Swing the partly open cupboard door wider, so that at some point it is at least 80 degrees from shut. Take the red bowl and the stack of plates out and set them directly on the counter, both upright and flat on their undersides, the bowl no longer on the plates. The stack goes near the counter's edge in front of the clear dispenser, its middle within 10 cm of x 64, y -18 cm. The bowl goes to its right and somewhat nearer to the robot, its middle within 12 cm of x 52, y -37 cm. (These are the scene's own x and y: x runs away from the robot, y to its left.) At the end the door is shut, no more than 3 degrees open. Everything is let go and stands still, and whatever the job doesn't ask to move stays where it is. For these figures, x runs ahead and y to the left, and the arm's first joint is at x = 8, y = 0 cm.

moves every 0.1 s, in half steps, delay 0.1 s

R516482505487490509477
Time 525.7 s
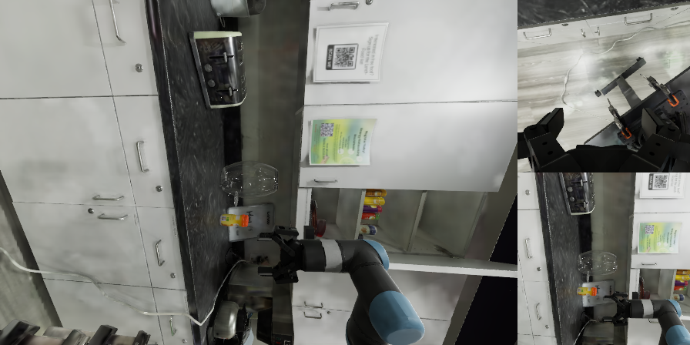C674 R601509187496600497497497400085

R533464510475478516477
R565430516448458533477
R591400522425440543490
R617376524402422552485
R633358525388410557500
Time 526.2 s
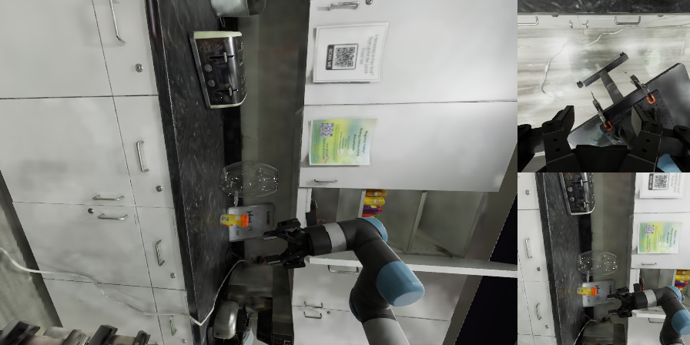C674 R609499188485595473517476405062

R643350522378400558500
R647346518374394560500
R648348508376388558500
R646352502380386558500
R641362491388386559500
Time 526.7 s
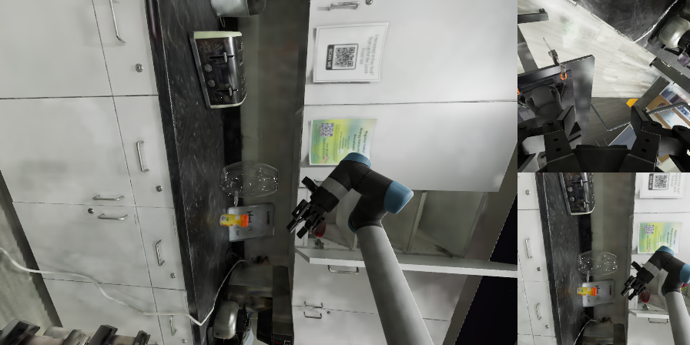C674 R630477189493553416569442457062

R635372483394388559500
R624384472404392560500
R615396462412396560500
R604410449422400559500
R592422436432406558500
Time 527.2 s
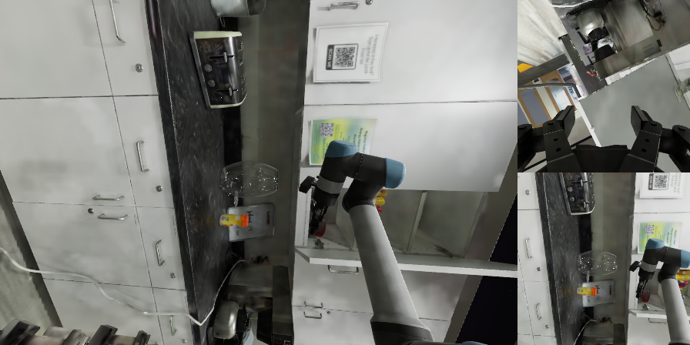C674 R647459185532512406588460525062

R580436417444414552500
R569446404453420549500
R535466400470442536500
R503482398480462525500
R473494392491480517500
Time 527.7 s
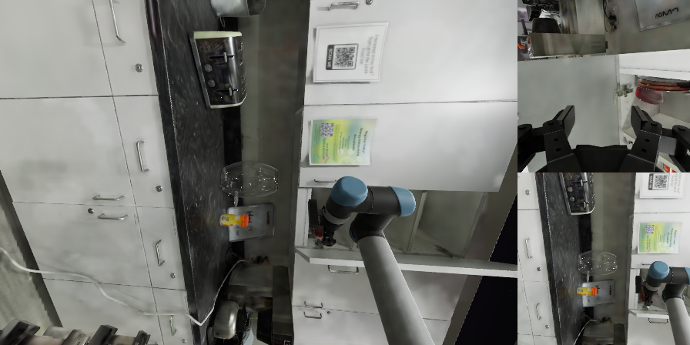C674 R659448171570500428572496569062

R456502385497492512500
R445504370501498510500
R440506356505502510500
R440506344507504511500
R443506336509504511500
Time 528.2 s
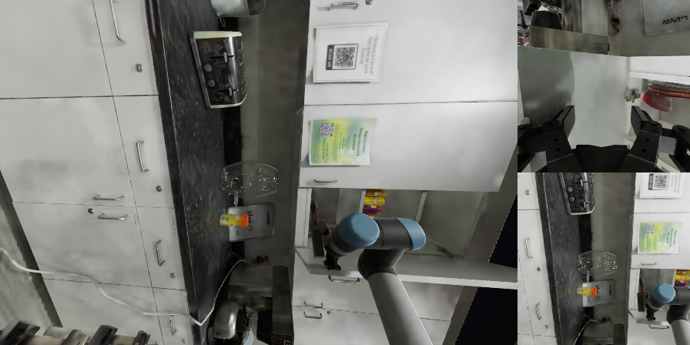C674 R654447154572503431570500572062

R451506330509506511500
R459508327509506511500
R470508326509506511500
R478508324511506511500
R487508339509506511500
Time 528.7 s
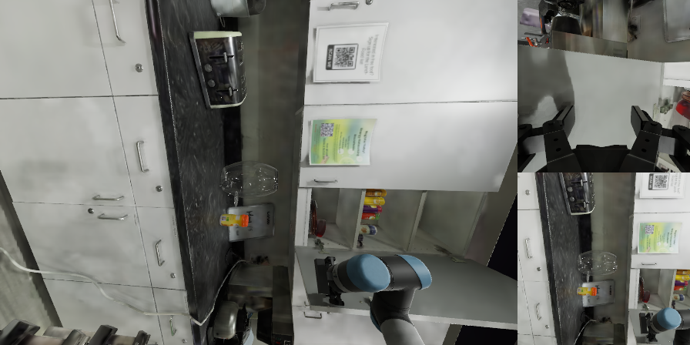C674 R647447128570510429571500570062

R492508353509504509500
R495506393508504507500
R497506432506502504500
R497506462
R497506482
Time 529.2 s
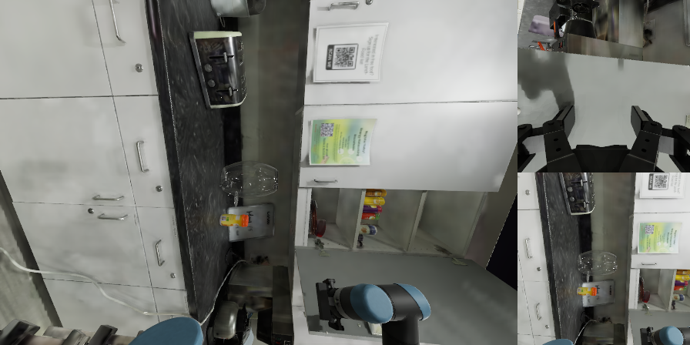C674 R646448108568515428573500568062

R497504492
R498504496
R498504498
hold
hold
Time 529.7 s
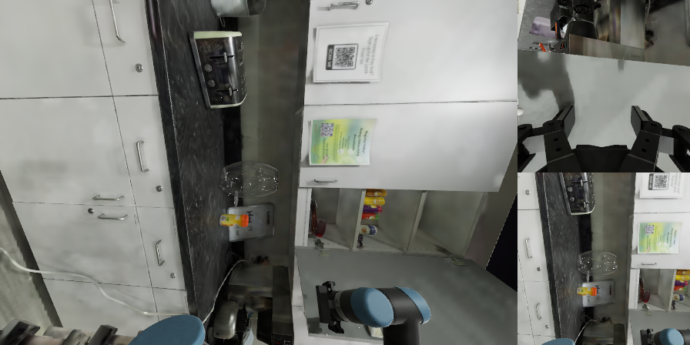C674 R646448107568516428573500568062

hold
hold
R508486533513490493500
R514470563525480484500
R529446612546466469500
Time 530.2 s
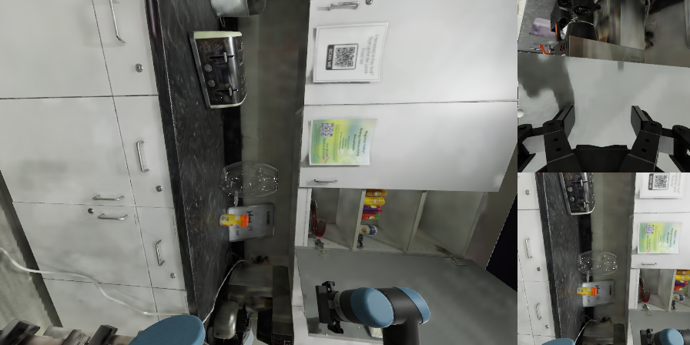C674 R646448109569517430572497570062

R540426651563454458500
R567416671581452451500
R590412678596450448500
R625418665606460451500
R652426649611468457500
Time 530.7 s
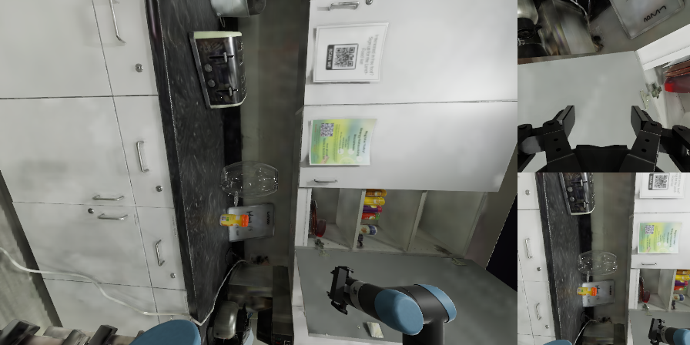C674 R654438129585521452552460575062

R678436628615474464500
R693444615616480470500
R701448606618482472500
R708452600618484474500
R690458589606486477500
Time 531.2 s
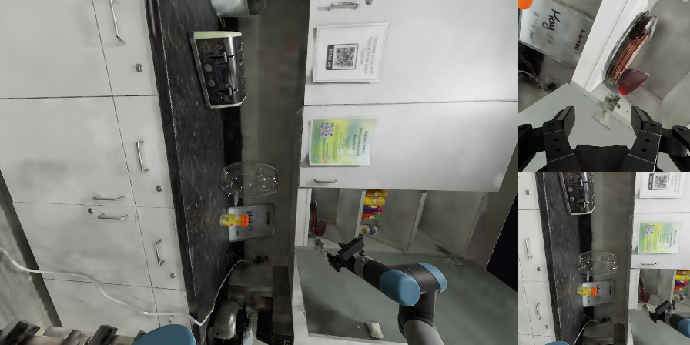C674 R683428149595524480530412537062

R671462580596488480500
R622474558567490486500
R580482539543494493500
R545490523524496496500
R521494513512498499500
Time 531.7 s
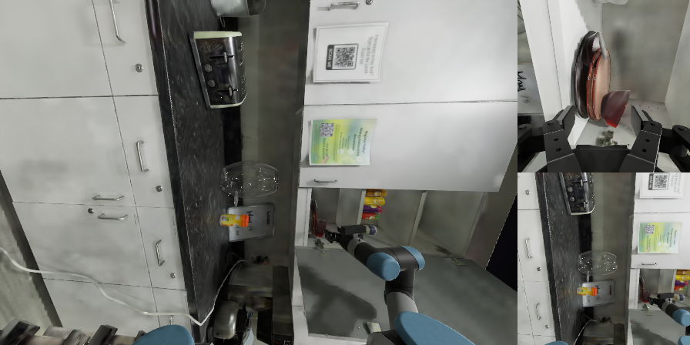C674 R703424158597521493521402501062

R511496509
R506498506
R504498504
hold
hold
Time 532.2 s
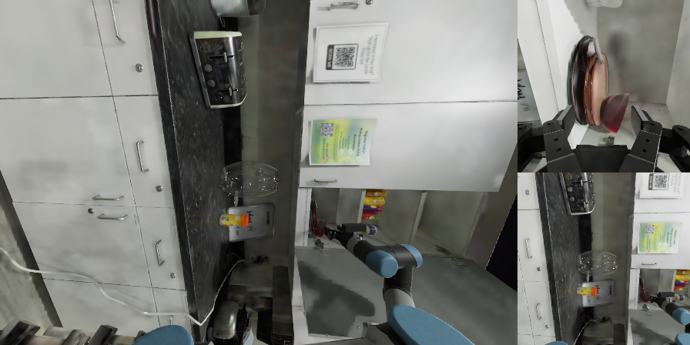C674 R705423159598521494521402499062

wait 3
R518528493500502502500
R537556486500504502500
R566596478500508506500
R590628472499510508500
R600640469499512508500
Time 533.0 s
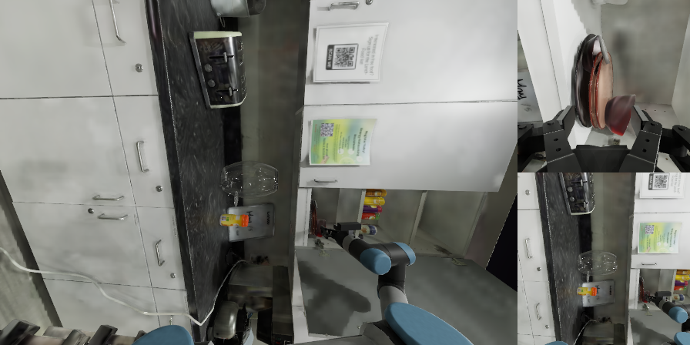C674 R709429158597522493522402499062

R604644469501512508500
R588620478502510506500
R571596487502506504500
R549570493
R530552496
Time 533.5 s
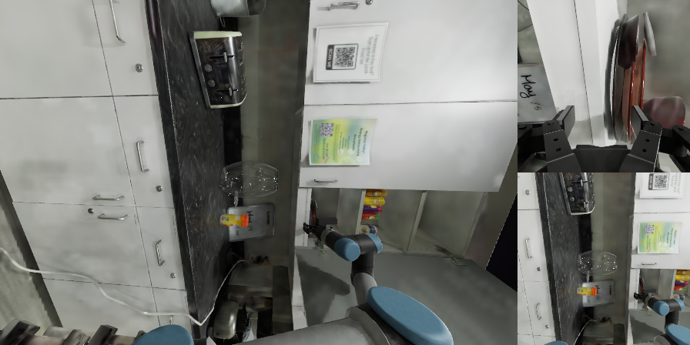C674 R722447154596526488525403497062

R516534499
R508522499
R504514498
R502508498
R502506498
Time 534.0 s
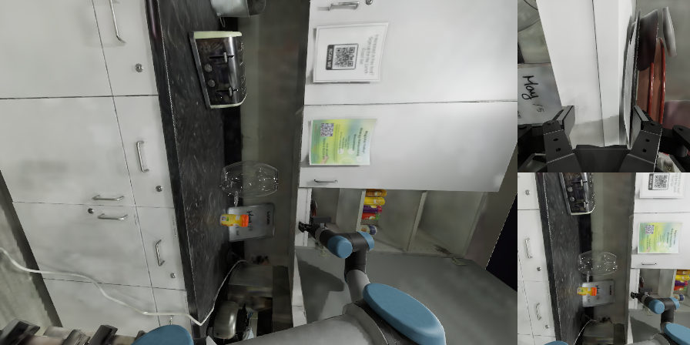C674 R725452154596526488526403497062

R500506500
R500506500
R500506500
R500506500
R500506500
R500506500
R500506500
R500506500
R500506500
R490506497
R478506497
R466506496
R456504493
R452504493
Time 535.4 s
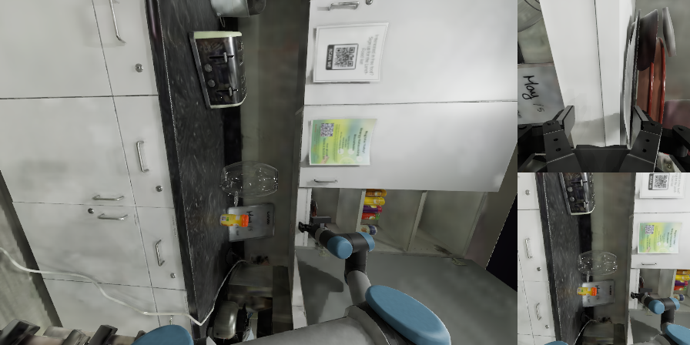C674 R723452154596525488525403497062

R449504491
R449504491
R451504491
R460504491
R470504494
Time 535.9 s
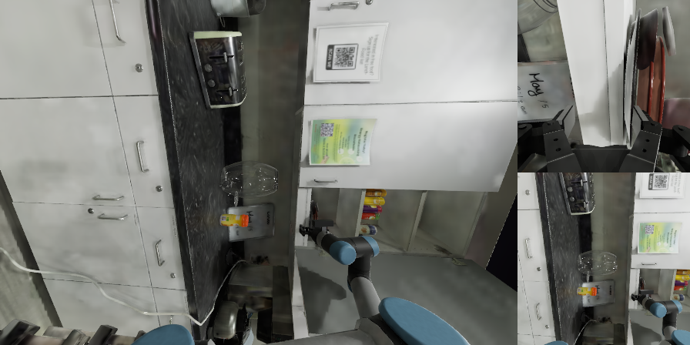C674 R716452153596525488525403497062

R480498495
R488492495
R494476494499500492500
R501460490497500482500
R507440488494500468500
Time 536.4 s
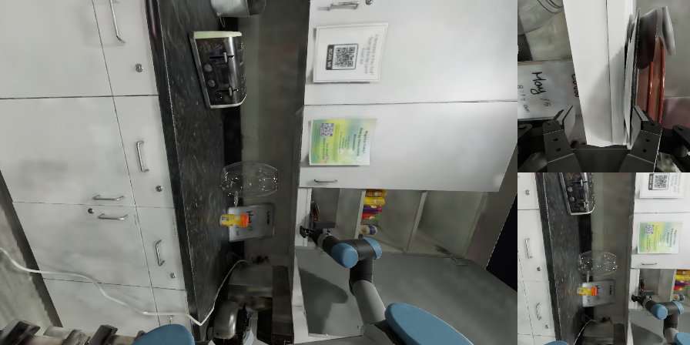C674 R714451153596525488525403497062

R513426487493500457500
R529436490495502460500
R541448493494502466500
R548466497496502474500
R552478499497500480500
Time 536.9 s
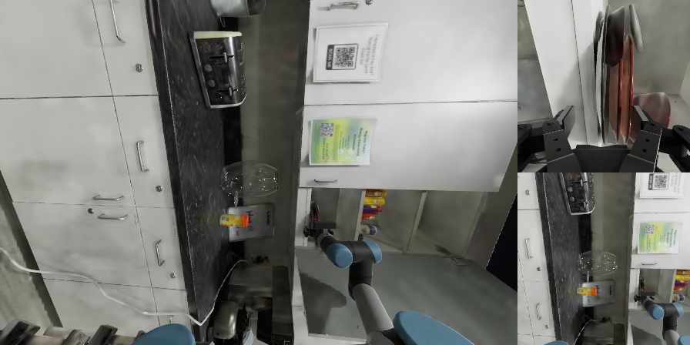C674 R717443152599507487507400499062

R540488503499500488500
R528492502499500492500
R516492501
R508492501
R504492500
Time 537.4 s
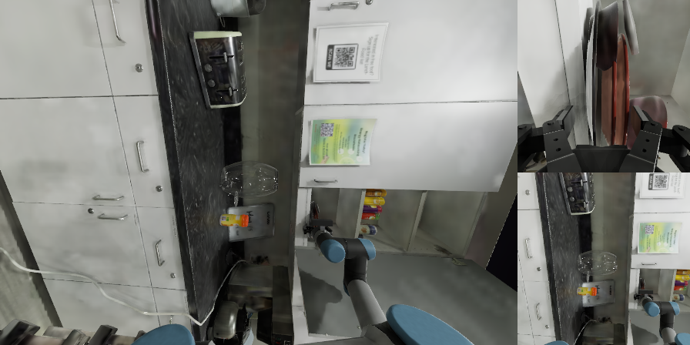C674 R723442152599501487501400500062

R502492500
R500494500
R500496500
hold
hold
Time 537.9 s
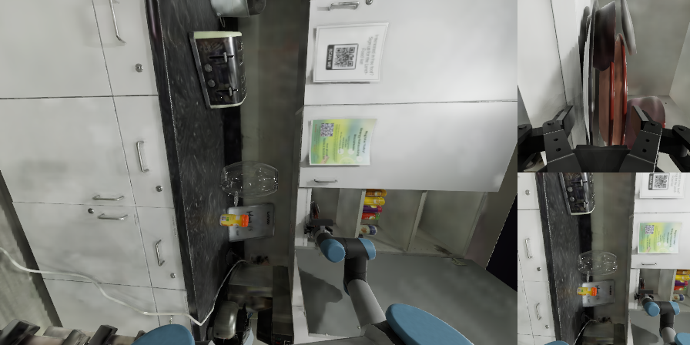C674 R723441152599500487500400501062

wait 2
R498500500500500500460
R498500500500500500460
R498500500500500500460
R500500500
R500494502500500500460
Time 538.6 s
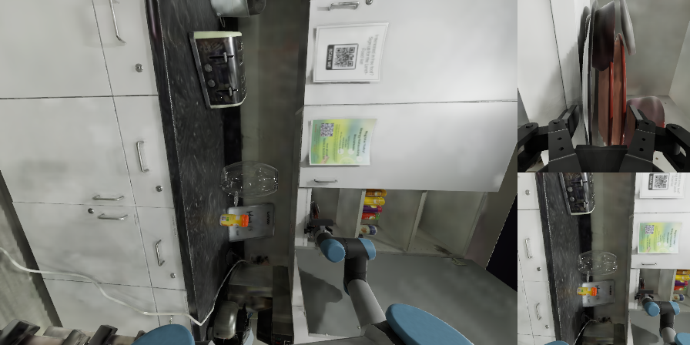C674 R723441152599500487500400501048

R500488506500500500460
R499480510500500500460
R499474514500500500460
R499476512
R499482508
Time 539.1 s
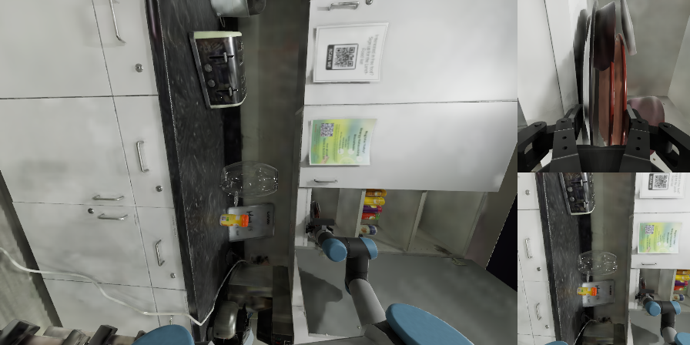C674 R723439153599500487500400501043

R500488504
R502492502
R502494500
R502496500
R502496500
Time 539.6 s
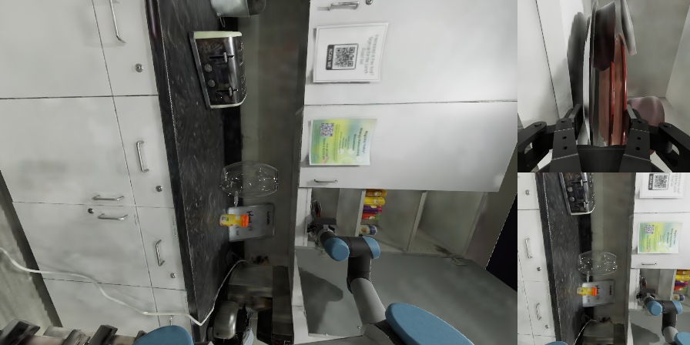C674 R723438154599500487500400501043

hold
hold
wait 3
R470500504
R441498506
R395496511
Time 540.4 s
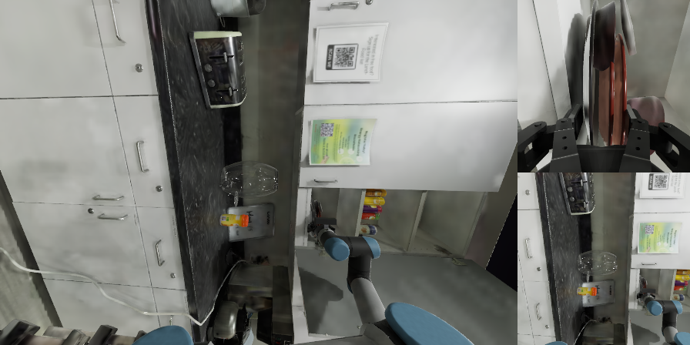C674 R721438154599500487500400501043

R357492514
R326492518
R306490521
R294492522
R290492522
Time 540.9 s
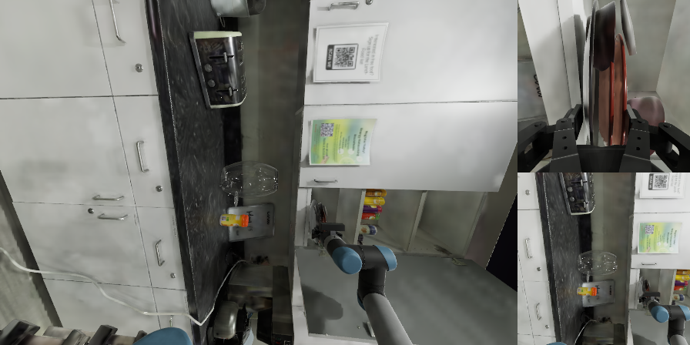C674 R701436156599500487500400501043

R286494522
R286498522
R294524526
R301550531
R337596535
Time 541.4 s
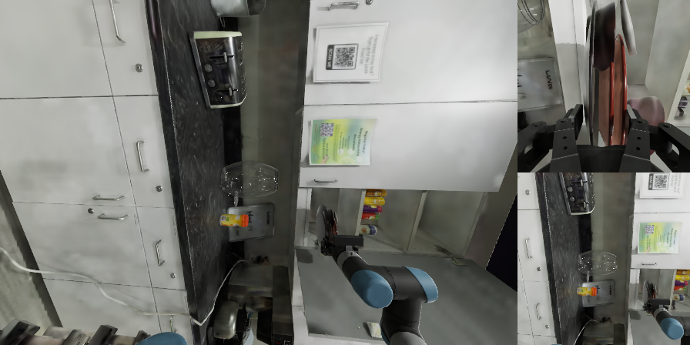C674 R670436160599500487500400501043

R369634539
R407666540500498500490
R435686542
R453698541
R461704541
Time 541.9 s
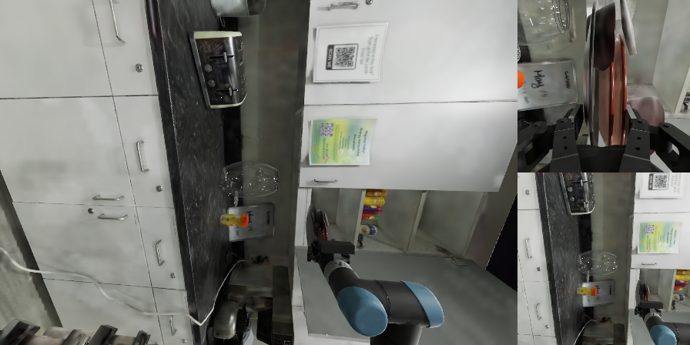C674 R652455166599500488500400501043

R465706542500498500490
R467708542
R467708542
R469710542500498500490
R469710542
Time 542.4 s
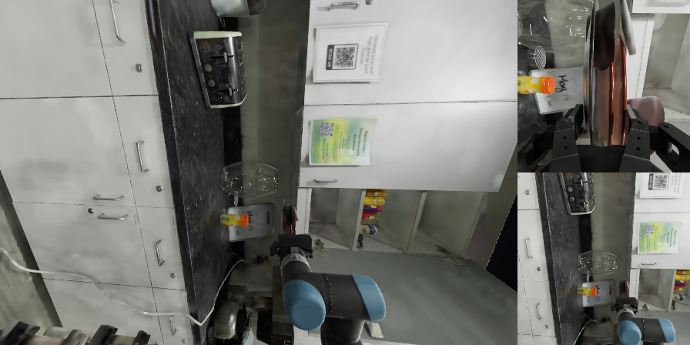C674 R647489173599500489500400501043

R467710542
R467708542500498500490
R467708542
R467708542
R467706540500496500490
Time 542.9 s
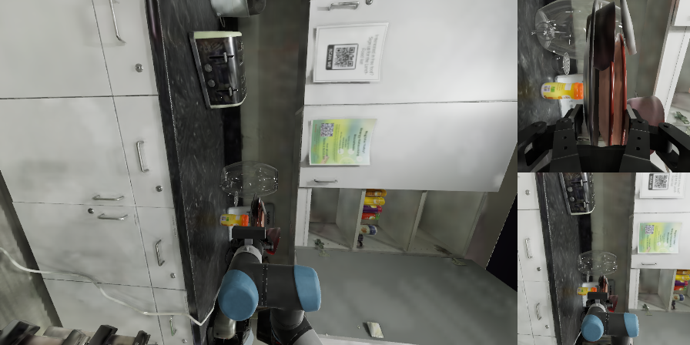C674 R643517179599500489500400501043

R470700536
R472694530
R476684522
R483676517
R485662513
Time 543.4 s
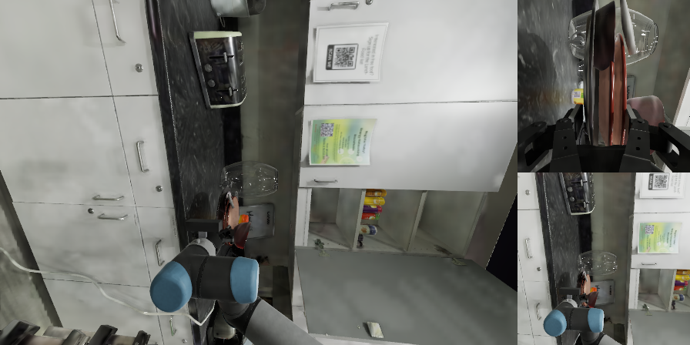C674 R640547185600500491500400501043

R489652509
R490624505
R492598501
R494574500
R496554500
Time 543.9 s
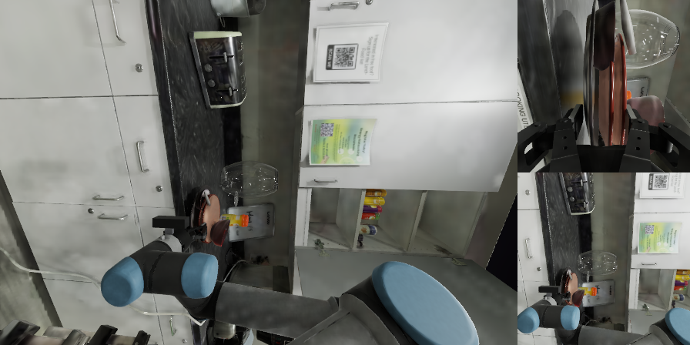C674 R639568186600500491500400501043

R498536500
R498522500
R498512500
R498506500
hold
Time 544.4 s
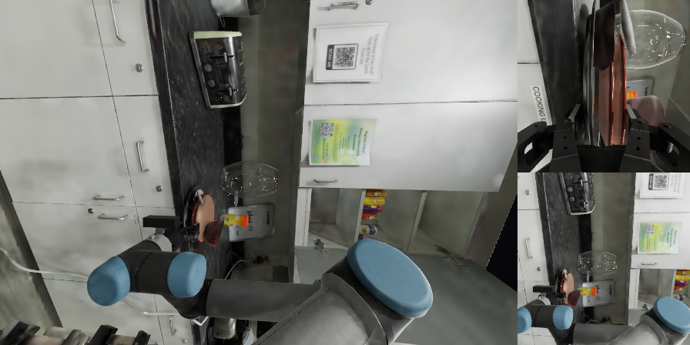C674 R639573186600500491500400501043

hold
R498500498500500500517
R498500498500500500517
R480500501501500508517
R462500501501500514517
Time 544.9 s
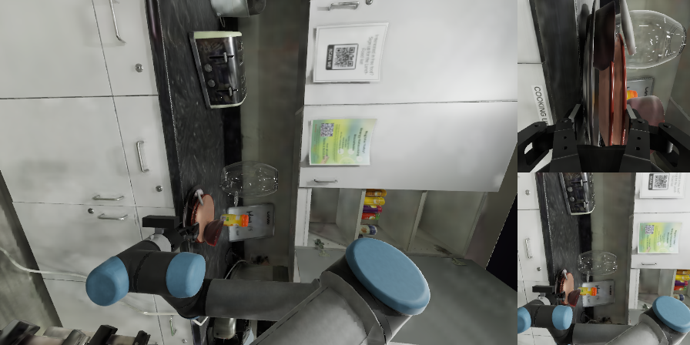C674 R639573186600500491500400501043

R433494506506502524517
R411490506510502535500
R424460505529510540500
R440432502547516543500
R466398500571528545500
